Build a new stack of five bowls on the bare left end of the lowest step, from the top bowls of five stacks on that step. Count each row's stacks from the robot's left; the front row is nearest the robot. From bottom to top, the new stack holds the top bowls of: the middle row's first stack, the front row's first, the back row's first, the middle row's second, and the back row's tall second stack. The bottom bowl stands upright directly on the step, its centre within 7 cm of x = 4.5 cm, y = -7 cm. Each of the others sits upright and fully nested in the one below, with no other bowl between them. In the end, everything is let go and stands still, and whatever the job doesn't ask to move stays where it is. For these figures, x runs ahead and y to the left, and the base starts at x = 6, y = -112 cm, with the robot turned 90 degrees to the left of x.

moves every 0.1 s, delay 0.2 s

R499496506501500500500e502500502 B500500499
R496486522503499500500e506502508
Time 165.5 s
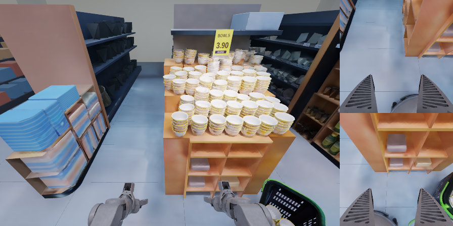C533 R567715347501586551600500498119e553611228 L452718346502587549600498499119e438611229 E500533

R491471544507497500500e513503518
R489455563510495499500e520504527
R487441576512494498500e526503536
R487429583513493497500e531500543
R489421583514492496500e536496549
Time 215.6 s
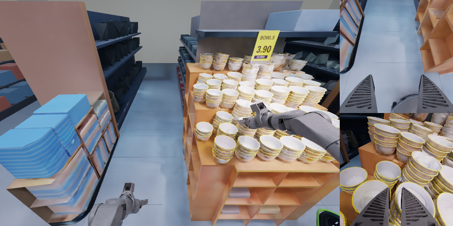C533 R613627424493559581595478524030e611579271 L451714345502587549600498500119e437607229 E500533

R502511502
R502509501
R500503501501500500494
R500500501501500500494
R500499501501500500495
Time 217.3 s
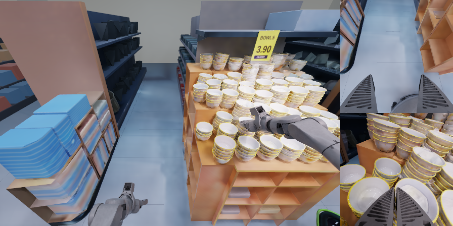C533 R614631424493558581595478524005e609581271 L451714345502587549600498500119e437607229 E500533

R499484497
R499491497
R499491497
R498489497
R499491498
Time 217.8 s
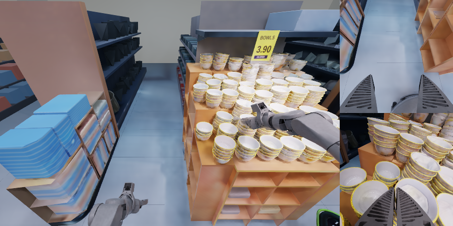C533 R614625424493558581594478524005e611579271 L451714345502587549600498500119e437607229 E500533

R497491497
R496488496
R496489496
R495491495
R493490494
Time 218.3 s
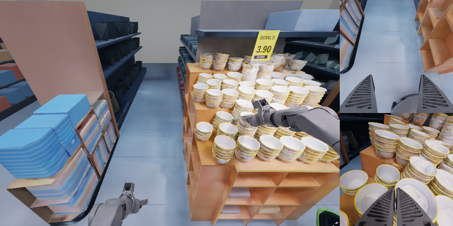C533 R613619423493558581594478524005e613578270 L451714345502587549600498500119e437607229 E500533

R492489493
R494493495
R497498497
R499500498
hold
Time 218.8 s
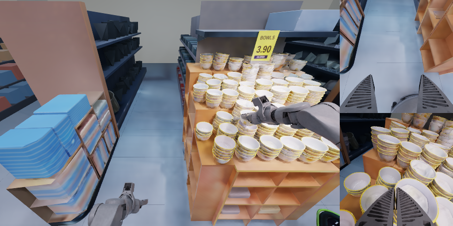C533 R610615421493558581594478524005e614577269 L451714345502587549600498500119e437607229 E500533

hold
hold
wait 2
R495501502e499500502
R481503508501499501496e496501506
R461504515501498502496e492501513
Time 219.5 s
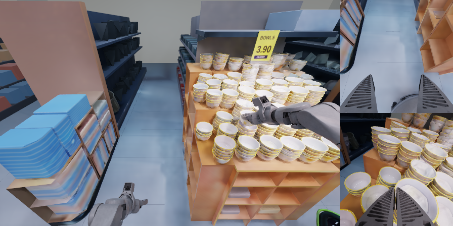C533 R610615420493558581595478524005e613577270 L451714345502587549600498500119e437607229 E500533

R444501523502498503496e487500521
R434497527503498503496e484498526
R426496526503498502496e483496529
R424495523502498501496e482493531
R429488521503498499496e482489532
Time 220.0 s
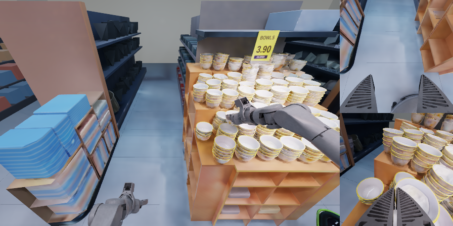C533 R586621427489558581595480526005e609577277 L451714345502587549600498500119e437607229 E500533

R437486517503498497496e484487530
R447487513503499496496e486485527
R460487510503500496496e488485523
R473487508503500497496e491487518
R485489507502500498496e494491511
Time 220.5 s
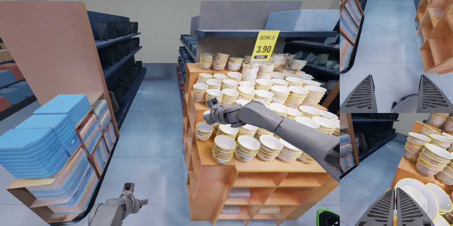C533 R555623432490558581593476529005e602573290 L451714345502587549600498500119e437607229 E500533

R494492505e496495506
R499495504
R499499501
hold
hold
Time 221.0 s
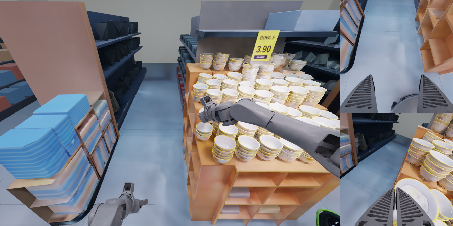C533 R550620434492557582592473528005e600570294 L451714345502587549600498500119e437607229 E500533

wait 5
R500505503
R500510506
R500509506
R500509506
R500511506
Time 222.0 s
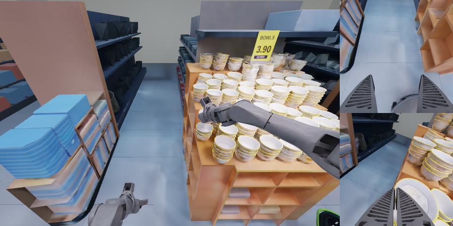C533 R550623435491557582592474528004e598571294 L451714345502587549600498500119e437607229 E500533

R500510505
R500510505
R500513506
R500511505
R499512503
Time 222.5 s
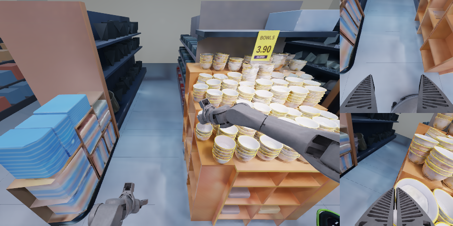C533 R550627438491557582592474528004e596572295 L451714345502587549600498500119e437607229 E500533

R499514503
R500513502
R500512500
R500514500
R500514499
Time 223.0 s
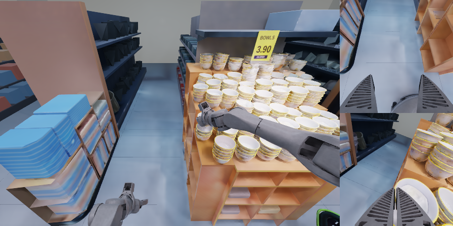C533 R549632440491557582592474528004e593573295 L451714345502587549600498500119e437607229 E500533

R500513499
R500514499
R500514499
R500514499
R500515499
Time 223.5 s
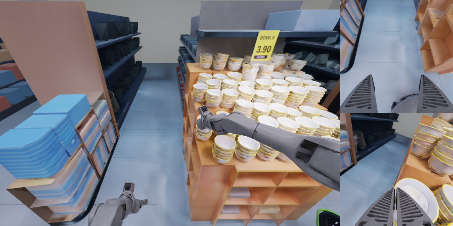C533 R550638440492557582592474528004e591575295 L451714345502587549600498500119e437607229 E500533

R500513498
R500513499
R500513499
R500514499
R499509499
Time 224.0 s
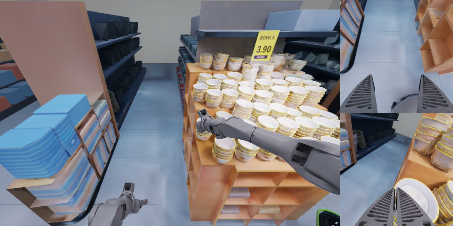C533 R550644440492556582592474528004e590577294 L451714345502587549600498500119e437607229 E500533

R499506499
R499505499
R500505499500500499527
R500503499500500499527
R500502499500500499522
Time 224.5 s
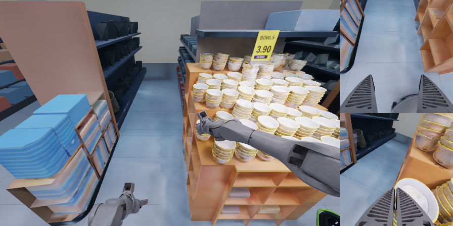C533 R549647440492557582592474528007e588578294 L451714345502587549600498500119e437607229 E500533

R501503498500500499505
R501503498
R501503498
R500502499
R498496498
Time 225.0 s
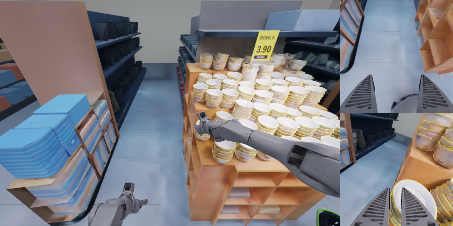C533 R550647440492556582592473527030e588579294 L451714345502587549600498500119e437607229 E500533

R497490498
R496487499
R497485500
R497483500
R498483500
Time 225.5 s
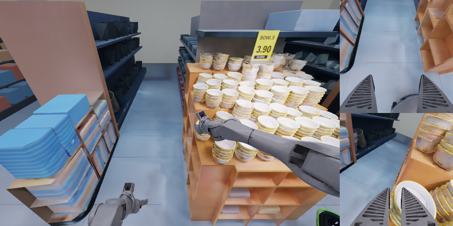C533 R548645439492557582592472528030e589578294 L451714345502587549600498500119e437607229 E500533

R499488501
R500494501
R500497501
R500498501
R500498501
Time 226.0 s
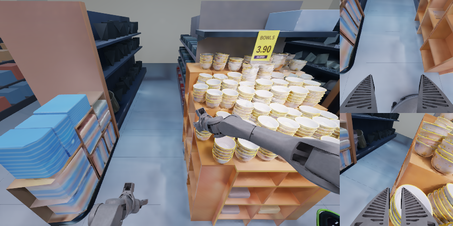C533 R547640439492556582592472528030e590577294 L451714345502587549600498500119e437607229 E500533

hold
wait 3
R505498502e502498500
R520493510501500501500e506495501
R540486520501501502500e512490502
R561476528503502503500e516485503
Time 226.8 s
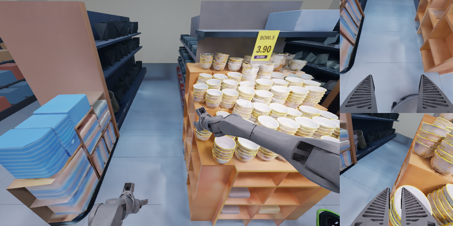C533 R548640439492557582592473528030e591576295 L451714345502587549600498500119e437607229 E500533

R576465532505501503500e520481502
R588457531506501502500e522479501
R593450526506501502500e522477500
R591446518506501502500e521478499
R586447511506501501500e520479498
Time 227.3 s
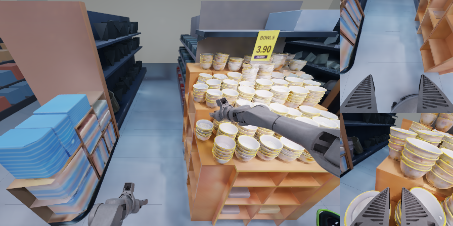C533 R579627451488553584594478527030e599568295 L451714345502587549600498500119e437607229 E500533

R575454504505500500500e517482497
R559463500504500500500e513486497
R537476498e509491497
R516488499e504496498
R504495500
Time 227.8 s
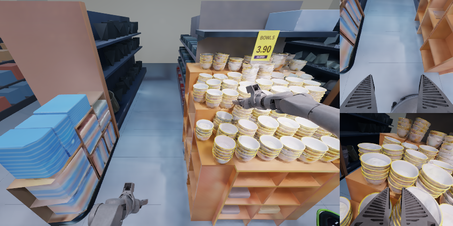C533 R613606454487546588595479525030e606560295 L451714345502587549600498500119e437607229 E500533

hold
hold
hold
R501506502501499498500
R501511505
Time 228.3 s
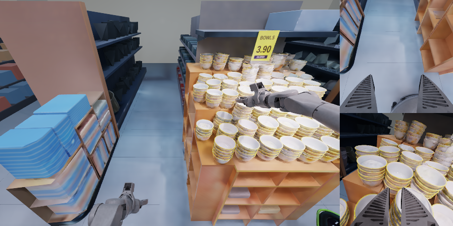C533 R616604454487545588595479524030e607559295 L451714345502587549600498500119e437607229 E500533

R501512505
R500514503
R501514503501500499500
R501511502
R501514501
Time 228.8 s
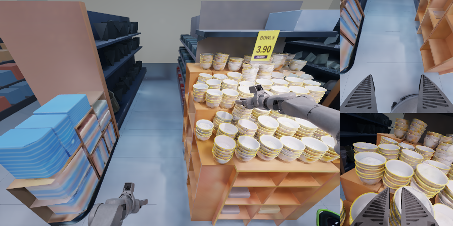C533 R617608456488544589594477524030e603561297 L451714345502587549600498500119e437607229 E500533

R502517500
R501514500
R499507500500499499494
R499504500500499499494
R499502500500500499495
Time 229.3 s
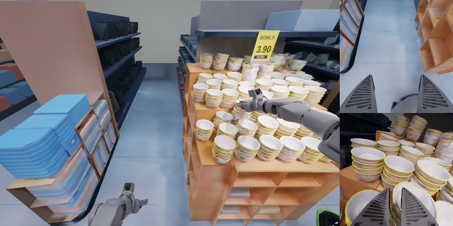C533 R618613457488544589594477524029e598562300 L451714345502587549600498500119e437607229 E500533

hold
hold
R501504498
R501503498499500500476
R501502499499500500476
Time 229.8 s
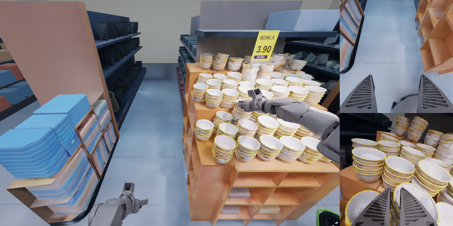C533 R617613457488543589594476524024e597563300 L451714345502587549600498500119e437607229 E500533

R500501500500500500493
hold
hold
hold
R499494499
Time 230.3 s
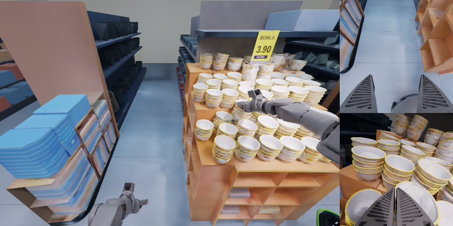C533 R618614457488544589594476524004e598563300 L451714345502587549600498500119e437607229 E500533

R498489498
R499484498
R500482498
R500486499
R500486499
R499484499
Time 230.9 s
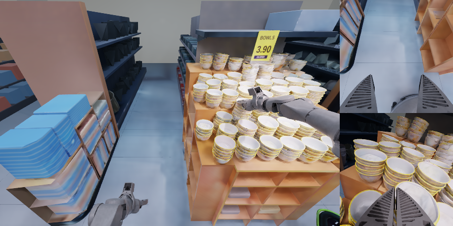C533 R617610455488545589594475525004e603561297 L451714345502587549600498500119e437607229 E500533

R499486500
R498485500
R497482499
R496481499
R496482498
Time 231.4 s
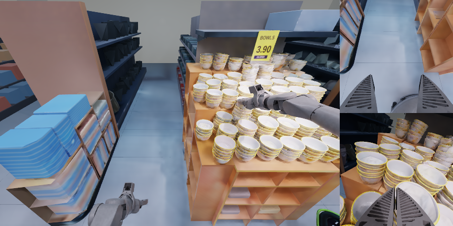C533 R616606454488545589594475525004e607560294 L451714345502587549600498500119e437607229 E500533

R494482497
R493481496
R496486497
R499492499
R500495501
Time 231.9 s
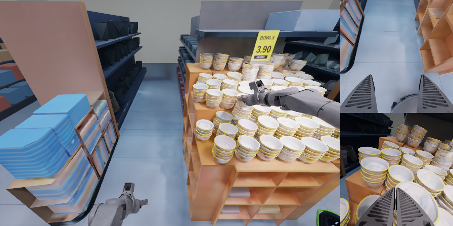C533 R613600452488544589594475525004e611558291 L451714345502587549600498500119e437607229 E500533

R499495501
R499495501
R500497501
hold
hold
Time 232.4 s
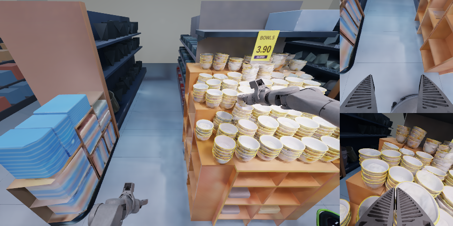C533 R613598452488544589594476525004e612557291 L451714345502587549600498500119e437607229 E500533

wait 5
R496499500e500500500
R487500500e501501499
R473501499501499500497e502502497
R460505495e503504494
R449508490501499499497e504505492
R440510484e505506490
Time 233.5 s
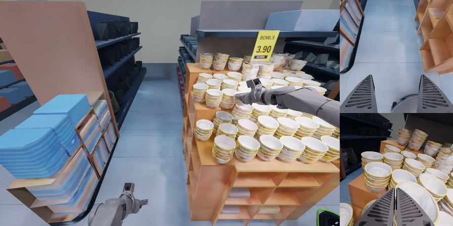C533 R606597453488542590594476524004e612558290 L451714345502587549600498500119e437607229 E500533

R435513476500498499497e505506490
R433514468499497499497e506507489
R434516461498497498497e506506488
R437515456498497498497e505506489
R442514453498497499497e505505489
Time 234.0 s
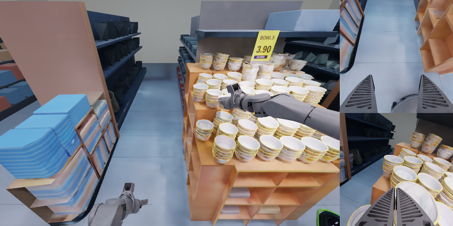C533 R577600443487541590593475525004e614560286 L451714345502587549600498500119e437607229 E500533

R451513454498498499497e505505490
R461511458498498498497e504504492
R471508466498498498497e503503493
R483507478e502502495
R493505490e501501497
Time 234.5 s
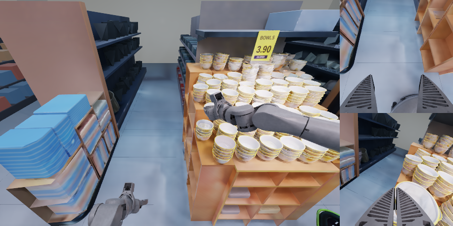C533 R552604423485544589592474529004e616562282 L451714345502587549600498500119e437607229 E500533

R499504497
R500504498
R500504498
R500503498
R501503498
R500502498
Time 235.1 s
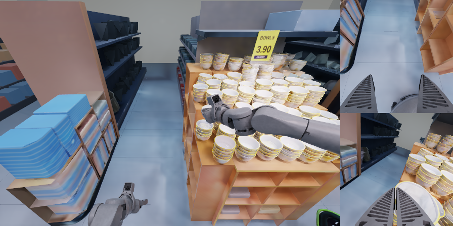C533 R549605420484544588592474529004e617563281 L451714345502587549600498500119e437607229 E500533

R500502499
hold
hold
hold
hold
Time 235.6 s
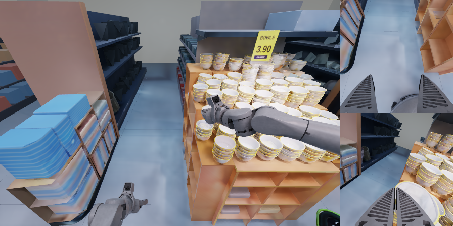C533 R549605419485545588592473530004e616564281 L451714345502587549600498500119e437607229 E500533

R500502504e498502501
R501509516501500501497e492508504
R502518529502500501497e483516509
R501527537e475523512
R499537537501501502497e469527513
R497546531e467527511
R496547523499500500497e468525508
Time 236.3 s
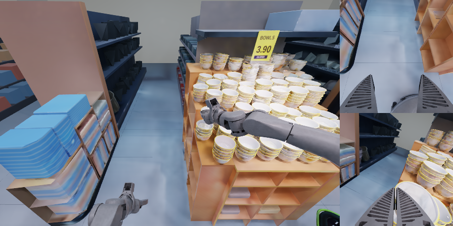C533 R551615430485544589592473529004e610569284 L451714345502587549600498500119e437607229 E500533

R495541514e472520505
R495527507499499500497e482513503
R496511503e492505501
R499499503
R499496503
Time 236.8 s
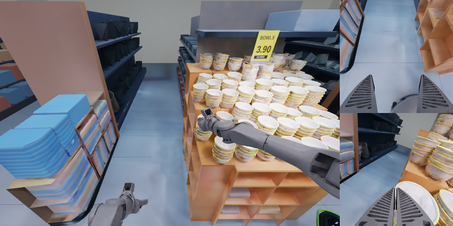C533 R550634438484546588591473530004e598579287 L451714345502587549600498500119e437607229 E500533

R500496503
R500496503
R500497502
R500498501
R500498501
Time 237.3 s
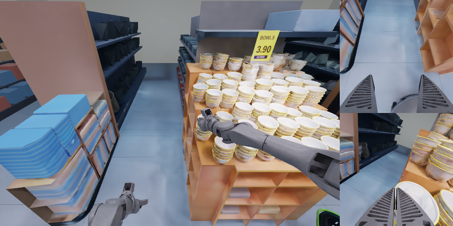C533 R550634439484545588591473530004e597579287 L451714345502587549600498500119e437607229 E500533

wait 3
R499505501
R499511502
R499513501
R498516498
R499516498
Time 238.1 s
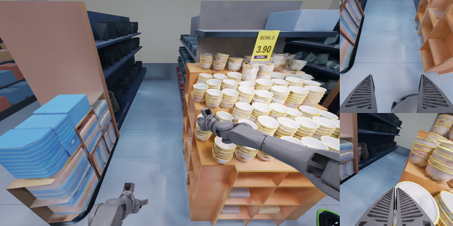C533 R550635440484544588592473530004e596580288 L451714345502587549600498500119e437607229 E500533

R499516497
R499511498
R498509498
R499508498
R499507497500500500528
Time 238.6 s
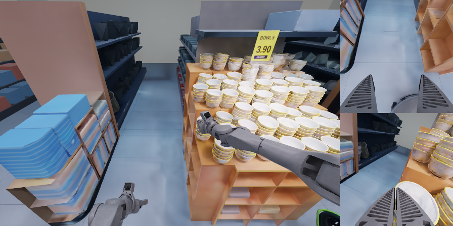C533 R550639440484544588592473530004e594581287 L451714345502587549600498500119e437607229 E500533

R499505497500500500528
R500505497499500500522
R500505498
R500505498
R500505497
